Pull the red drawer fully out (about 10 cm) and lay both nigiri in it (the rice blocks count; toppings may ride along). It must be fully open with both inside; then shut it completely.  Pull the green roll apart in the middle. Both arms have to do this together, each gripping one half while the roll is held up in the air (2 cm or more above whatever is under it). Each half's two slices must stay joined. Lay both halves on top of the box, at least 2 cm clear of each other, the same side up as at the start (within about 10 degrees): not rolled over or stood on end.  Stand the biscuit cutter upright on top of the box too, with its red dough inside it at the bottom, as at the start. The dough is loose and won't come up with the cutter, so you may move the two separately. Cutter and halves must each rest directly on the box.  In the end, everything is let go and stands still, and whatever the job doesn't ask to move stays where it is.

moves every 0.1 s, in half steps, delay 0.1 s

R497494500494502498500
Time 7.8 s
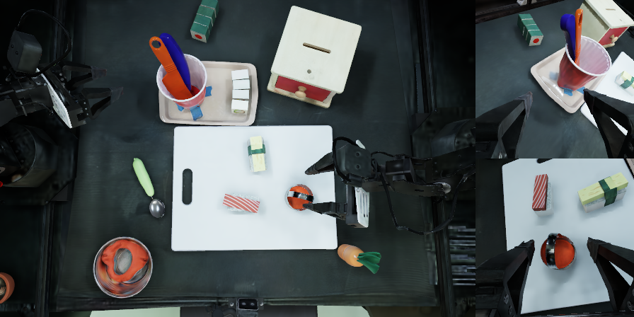C582 R532656262422562494512525596061 L440646312576544548564464432060

R495490504490504497500
R492478511476512495500
R490464515465518494500
R489462526459526488500
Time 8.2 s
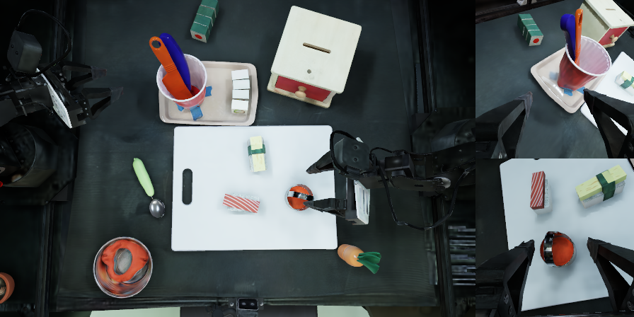C582 R532656263424565491517533593061 L440646312576544548564464432060

R490462535457530484500
R490472535461530479500
R489480529474526481500
R490488535479526475500
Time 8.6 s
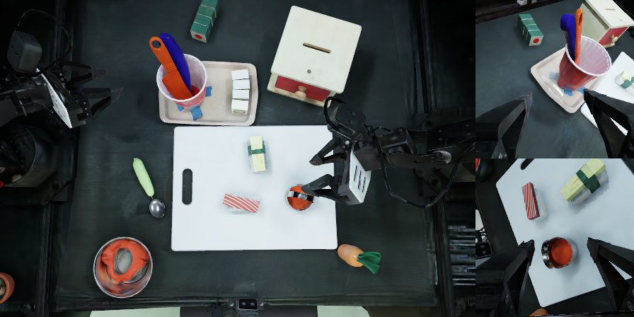C582 R532652269430571487539552577061 L440646312576544548564464432060

R489490543483532466500
R487494557481540457500
R487496560490544456500
R488494558494546457500
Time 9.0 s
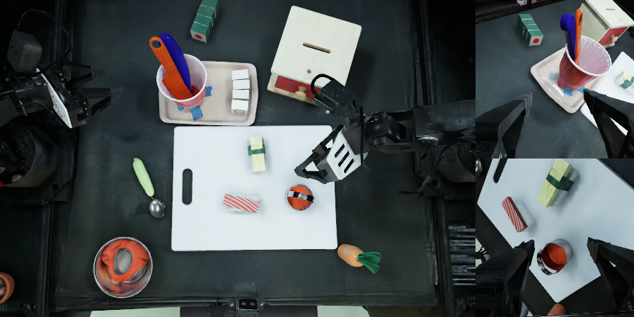C582 R532653276446584491565548558061 L440646312576544548564464432060

R487492557513550468500
R488492555529552474500
R486490551540552479500
R485490546541550480500
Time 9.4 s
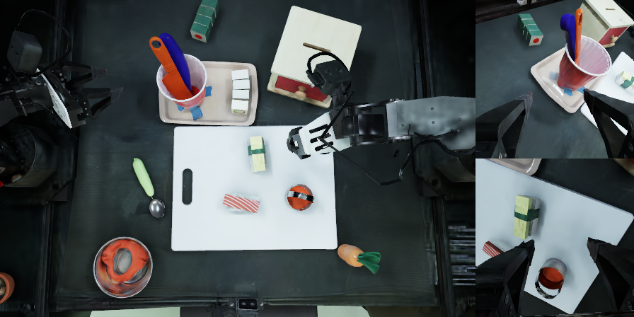C582 R531654288469594516592526529061 L440646312576544548564464432060

R485488548541550480500
R487488550541552480500
R488488548540552479500
R489486546538552481500
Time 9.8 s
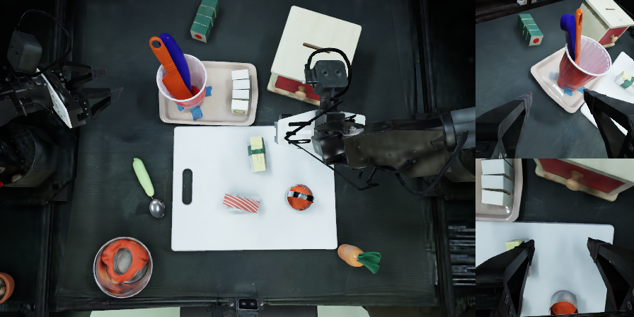C582 R530654296493589545600508500061 L440646312576544548564464432060

R489484539534546483500
R492486531529540487500
R492484521521530491500
R492484514515520496500
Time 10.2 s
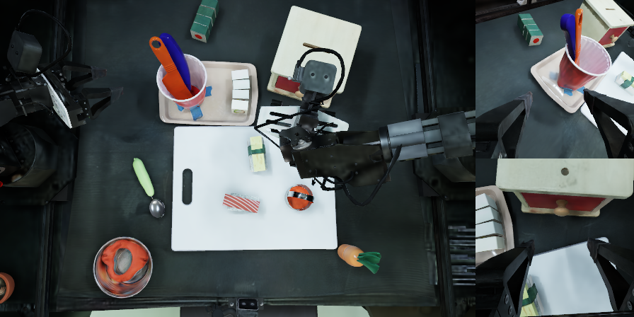C582 R530654302515580558597499476061 L440646312576544548564464432060

R493486510510512500500
R494486505505506503500
R493486503502504504500
R494486501502504504500
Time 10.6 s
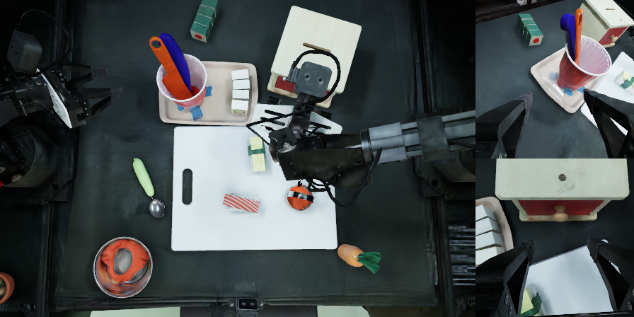C582 R530654303519578560596498472061 L440646312576544548564464432060

R496486502
R496486502
R496488499
R496490502
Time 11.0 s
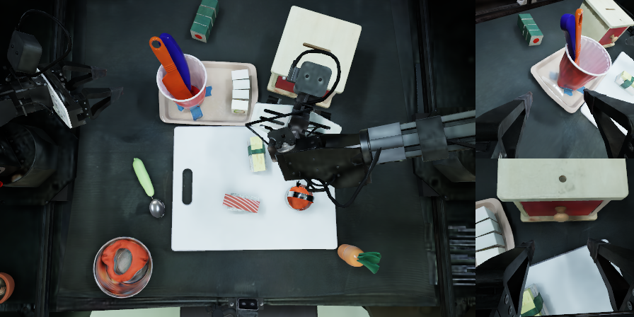C582 R529653303519577560596499471061 L440646312576544548564464432060

R499492502
R499494502
R498494499
R500496500
hold
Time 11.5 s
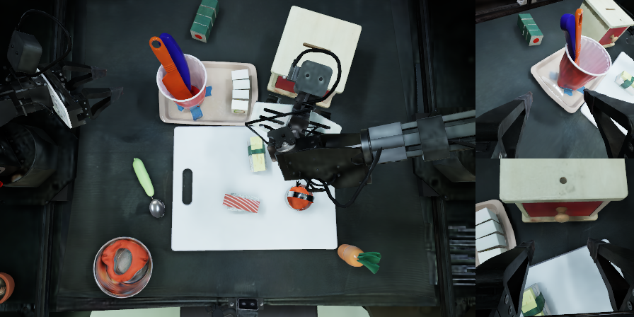C582 R529652303519577561596499471061 L440646312576544548564464432060

hold
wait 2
R505508506500500500485
R508516513500500500485
R520536531500500500491
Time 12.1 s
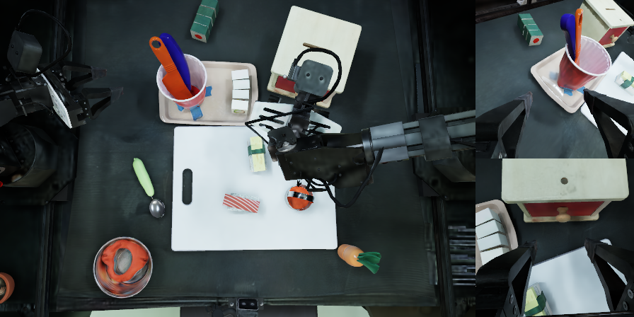C582 R529653303518578561596501471048 L440646312576544548564464432060

R531550546
R530554551
R526552546
R521542530
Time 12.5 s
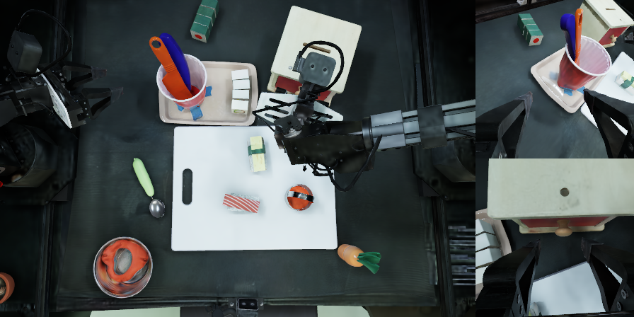C582 R532660311516578561596502471047 L440646312576544548564464432060

R518534520
R515526510500502493500
R513520507500502493500
R512516504499502494461
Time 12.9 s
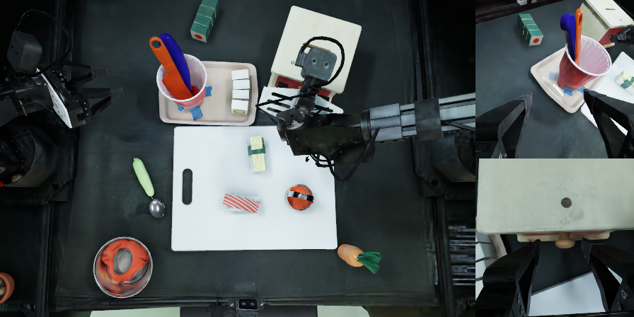C582 R533662313516578561596503471047 L440646312576544548564464432060

R510514503499502494461
R510514503499502494475
R510514503499500494485
R510514503501502496485
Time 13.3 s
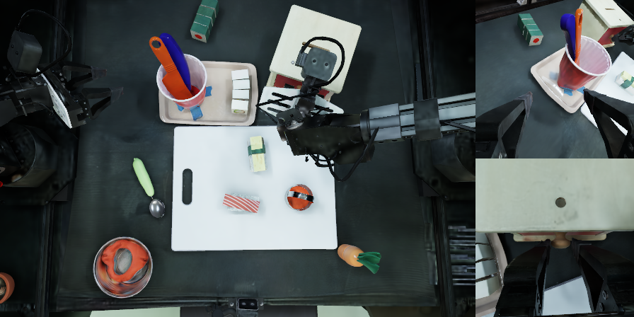C582 R533662313517578561595502470024 L440646312576544548564464432060

R510514503501502496485
R507514493
R502514484
R493514458
R485514435
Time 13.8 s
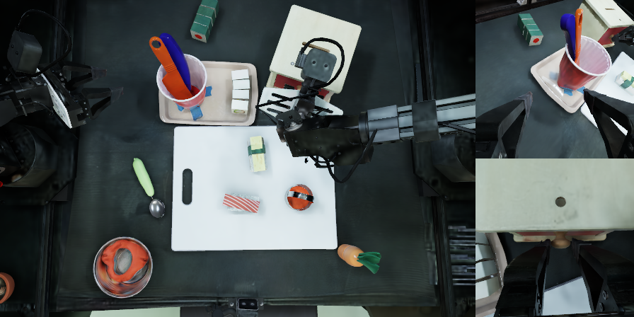C582 R533662313518576562595502470024 L440646312576544548564464432060

R478514413
R480514412
R483514424
R488514435
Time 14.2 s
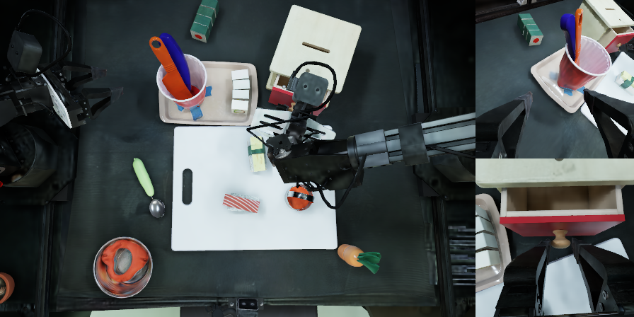C582 R529662302519576562595502469024 L440646312576544548564464432060

R491512444
R490510451
R494510457
R495508462
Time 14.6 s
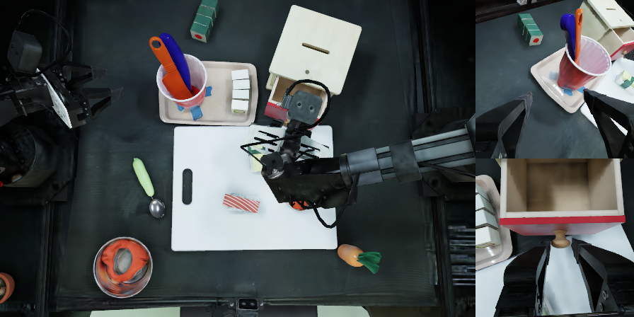C582 R527663295519577562595502469024 L440646312576544548564464432060

R497508466
R499508467
R499508470
R498508469
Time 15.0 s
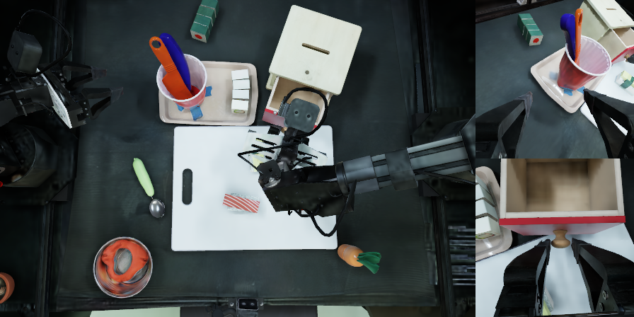C582 R526663292519577562595502469024 L440646312576544548564464432060

R498506469
R500506476
R502506480
R503506482
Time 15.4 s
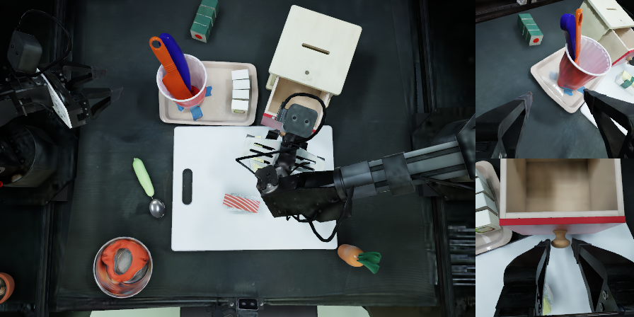C582 R525663290519577561595502469024 L440646312576544548564464432060

R503506482
R503504485
R504502491
R503500495
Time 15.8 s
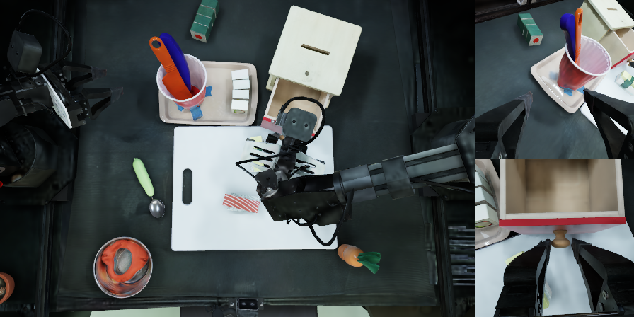C582 R525664288518577561595501470024 L440646312576544548564464432060

hold
hold
hold
hold
R500500503500500500521
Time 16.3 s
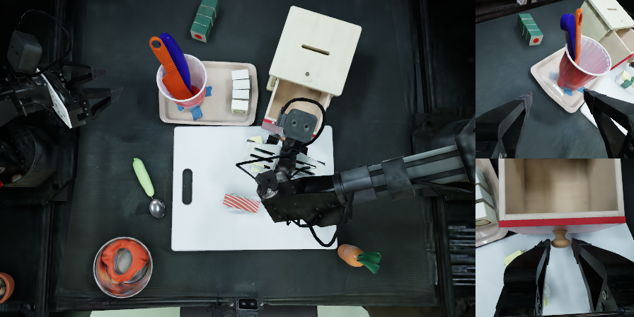C582 R526664288519577561595501470024 L440646312576544548564464432060

R500500503500500500521
R498500503500498500516
R497498505
R497498505
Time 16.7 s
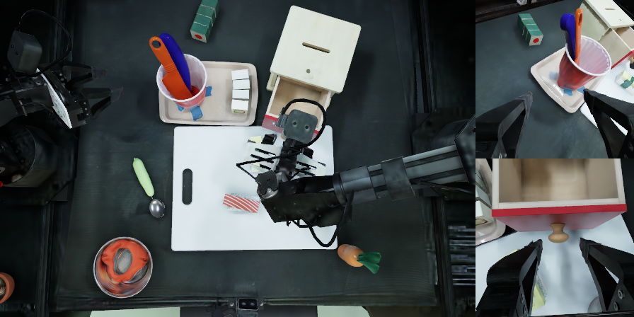C582 R526664288520578560595500469043 L440646312576544548564464432060

R497498505
R498498503
R496486499500500500513
R492476494500500500513
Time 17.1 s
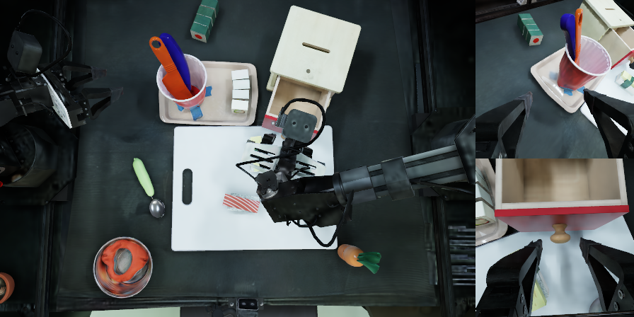C582 R526664288520577560595500470048 L440646312576544548564464432060

R486462485496490499507
R480452473491480499500
R476456465485468497500
R473466461482458494500
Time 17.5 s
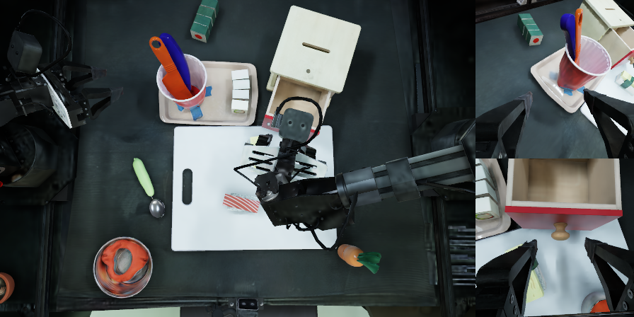C582 R524659285517579560598494480055 L440646312576544548564464432060

R467476460477450494500
R463480456474444491500
R464482454474444491500
R462482453474444491500
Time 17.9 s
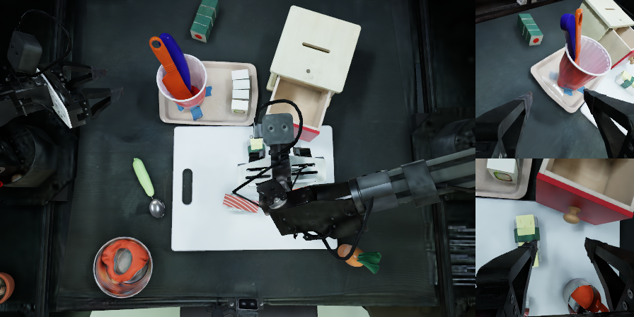C582 R520658280506585552597483516055 L440646312576544548564464432060

R459480454473442493500
R459478454471442492500
R459478451470444493500
R458478455473446493500
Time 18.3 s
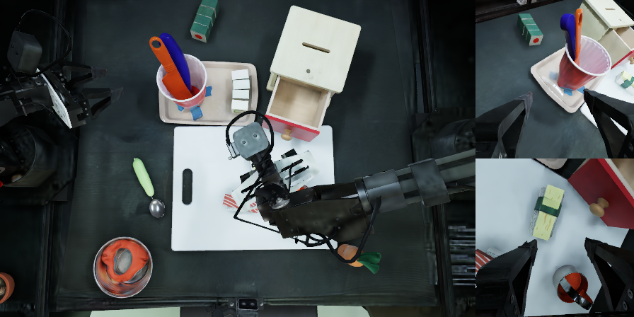C582 R515658272498592539582479554055 L440646312576544548564464432060

R457476457472446495500
R459476461471446492500
R458480463471448492500
R461484462473448490500
